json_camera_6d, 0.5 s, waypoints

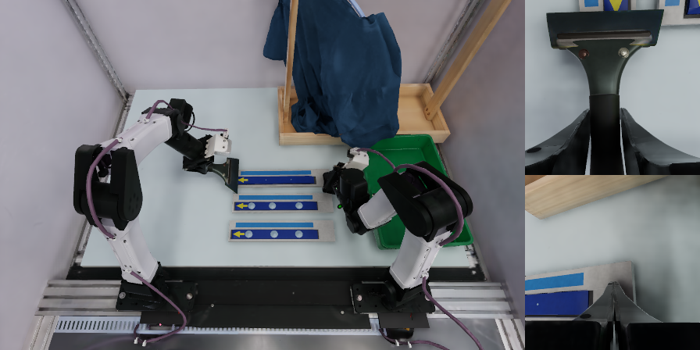R 206 -2 962, -12 -61 78, 93 20 31, 0. L -173 -26 924, 52 40 75, -1 88 -47, 28. Camera 858, -2 -51 -86
{"right": {"position": [0.206, -0.002, 0.962], "rotation": [0.346, -0.768, -0.539, 0.930, 0.204, 0.306], "gripper": 0.000}, "left": {"position": [-0.173, -0.026, 0.924], "rotation": [0.852, -0.241, -0.465, -0.006, 0.884, -0.468], "gripper": 0.028}}

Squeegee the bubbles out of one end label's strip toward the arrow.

{"right": {"position": [0.208, 0.005, 0.966], "rotation": [0.331, -0.787, -0.521, 0.934, 0.195, 0.299], "gripper": 0.000}, "left": {"position": [-0.187, -0.016, 0.909], "rotation": [0.862, -0.243, -0.445, -0.011, 0.868, -0.497], "gripper": 0.000}}
